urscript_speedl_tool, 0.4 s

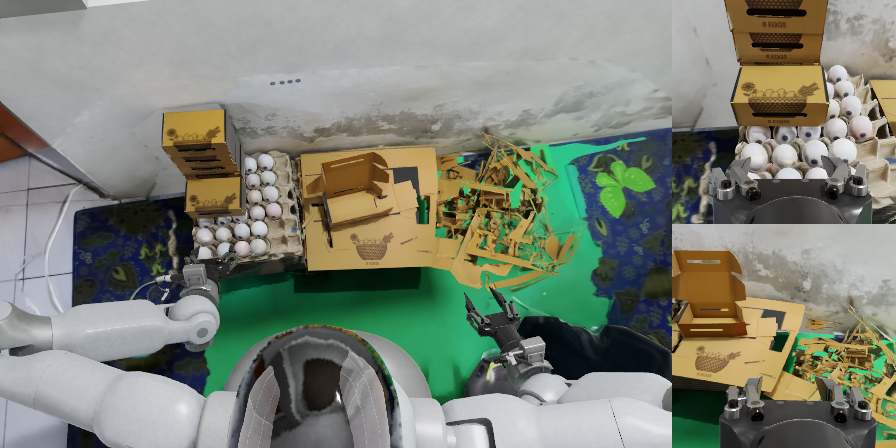R 337 1096 199, -17 60 78, 98 0 21, 60. L -298 1164 330, -8 70 71, 99 1 11, 79. Camera 1478, 1 95 32, 100 -1 0

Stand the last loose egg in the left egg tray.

speedl(in_tool([0.000, 0.000, 0.000, 0.00, 0.00, 0.00]), a=5) # right
rq_move(94) # right
speedl(in_tool([0.000, -0.003, -0.001, 0.01, 0.00, 0.00]), a=5) # left
rq_move(45) # left
